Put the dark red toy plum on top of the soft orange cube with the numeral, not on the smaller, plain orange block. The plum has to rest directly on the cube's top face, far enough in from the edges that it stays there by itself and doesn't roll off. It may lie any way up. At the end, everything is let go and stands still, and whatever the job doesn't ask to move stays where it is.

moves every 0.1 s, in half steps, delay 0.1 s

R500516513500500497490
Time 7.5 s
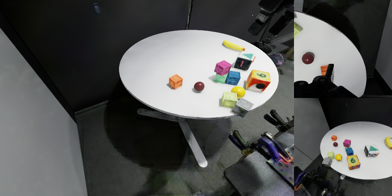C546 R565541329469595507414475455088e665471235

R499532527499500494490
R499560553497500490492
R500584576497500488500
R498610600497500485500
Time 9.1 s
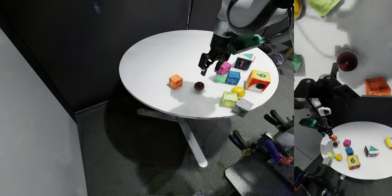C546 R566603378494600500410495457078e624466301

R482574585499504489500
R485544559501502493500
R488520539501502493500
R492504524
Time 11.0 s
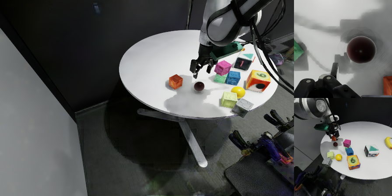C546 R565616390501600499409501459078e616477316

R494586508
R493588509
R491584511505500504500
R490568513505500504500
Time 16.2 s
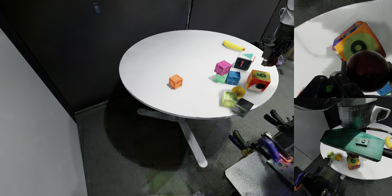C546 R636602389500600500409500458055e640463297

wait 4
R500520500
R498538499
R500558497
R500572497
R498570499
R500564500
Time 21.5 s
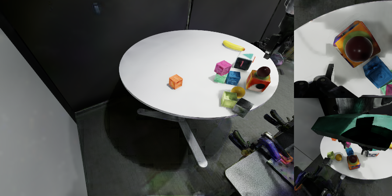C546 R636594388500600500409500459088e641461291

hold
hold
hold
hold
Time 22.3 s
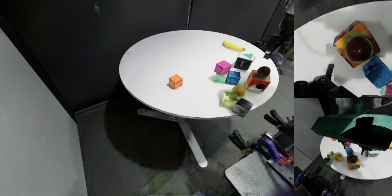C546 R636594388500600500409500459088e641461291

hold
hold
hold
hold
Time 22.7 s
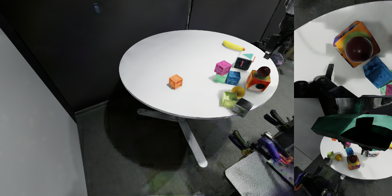C546 R636594388500600500409500459088e641461291

done
